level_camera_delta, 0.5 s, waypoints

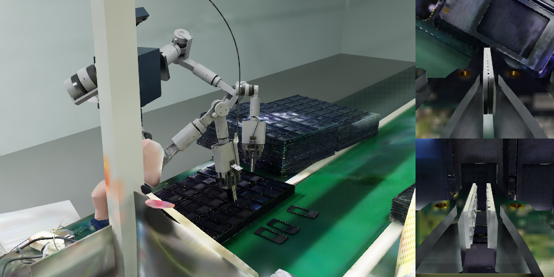R 88 767 1504, 16 98 -14, -64 0 -77, 8. L 186 796 1820, -4 95 -32, -99 1 16, 0. Camera 849, 0 34 94, 100 0 0

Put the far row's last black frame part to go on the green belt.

R505528498500500499502 L500500500500500500500
